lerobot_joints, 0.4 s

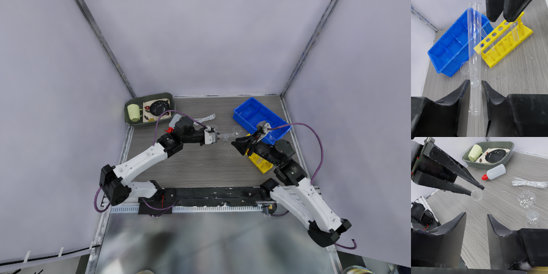R joints 32 30 43 -16 -17 18, 177 -120 325, 65 76 -6, 71 -63 -32, 30. L joints -47 73 62 -7 32 39, 224 -38 291, 17 -95 -27, -89 -2 -46, 15. Camera -165 6 966, 50 2 -87, -1 -100 -3
{"right_j1.pos": 32.2, "right_j2.pos": 30.2, "right_j3.pos": 42.9, "right_j4.pos": -16.0, "right_j5.pos": -16.9, "right_j6.pos": 18.1, "right_grip.pos": 35, "left_j1.pos": -47.0, "left_j2.pos": 72.7, "left_j3.pos": 61.5, "left_j4.pos": -7.2, "left_j5.pos": 31.6, "left_j6.pos": 38.7, "left_grip.pos": 17}

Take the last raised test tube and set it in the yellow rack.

{"right_j1.pos": 31.8, "right_j2.pos": 30.3, "right_j3.pos": 43.3, "right_j4.pos": -16.2, "right_j5.pos": -17.4, "right_j6.pos": 18.0, "right_grip.pos": 34, "left_j1.pos": -47.0, "left_j2.pos": 72.9, "left_j3.pos": 61.5, "left_j4.pos": -7.2, "left_j5.pos": 31.6, "left_j6.pos": 38.7, "left_grip.pos": 0}
